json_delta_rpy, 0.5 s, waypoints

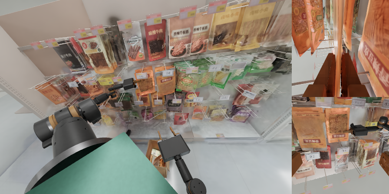R 378 270 799, 45 89 5, -89 45 -1, 72. L 572 726 910, 83 -56 7, 56 82 -7, 4. Base. Head 49 43. Camera 126 40 1356, 45 64 -62, 73 -66 -16

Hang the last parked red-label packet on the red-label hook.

{"right": {"position": {"x": 0.1, "y": -0.1, "z": 0.0}}, "left": {"position": {"x": 19.8, "y": 19.1, "z": -2.1}, "rotation": {"roll": 2.8, "pitch": -2.6, "yaw": 1.4}, "grip": 0.00}, "head": {"pan": -0.1, "tilt": 0.0}}
